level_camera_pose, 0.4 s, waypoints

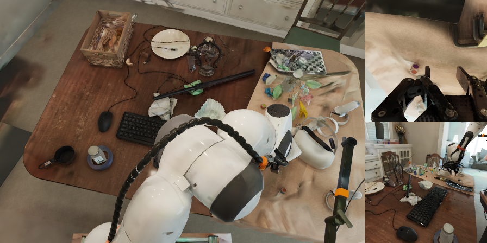R 384 986 295, 26 94 -23, 37 12 92, 50. Camera 1071, 0 89 45, 100 0 0
R596747324526594477537512592050

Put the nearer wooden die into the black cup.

R600746306527594479562500578050
